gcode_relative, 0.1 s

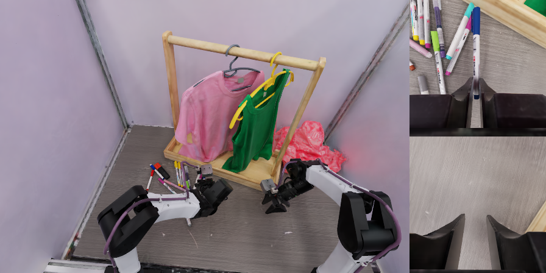R 265 -166 88, -21 73 -64, 96 27 -2, 32. L 322 74 60, 78 11 -61, 19 -98 7, 9. Camera -104 59 864, 68 4 -73, 7 -100 1

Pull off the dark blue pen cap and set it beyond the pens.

T1 G91 G1 X0.0 Y0.0 Z0.0 A0.0 B0.0 C0.0 S31.9
T2 G91 G1 X-7.9 Y-5.4 Z3.6 A2.4 B0.4 C-3.1 S0.0
